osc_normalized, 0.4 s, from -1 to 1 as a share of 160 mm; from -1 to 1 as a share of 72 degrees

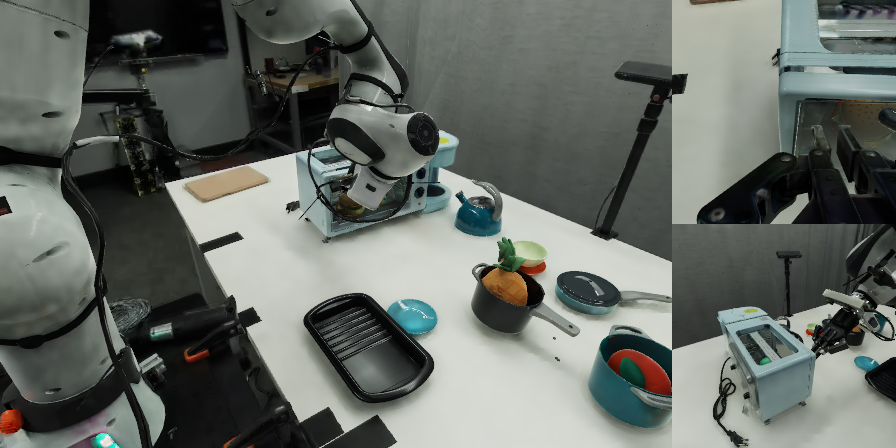R 561 252 170, 8 81 -58, 100 -9 1, 12. Camera 101 -452 554, 45 74 -50, 84 -54 -4

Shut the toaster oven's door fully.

[0.021, -0.282, 0.164, -0.004, -0.011, -0.016, -0.70]
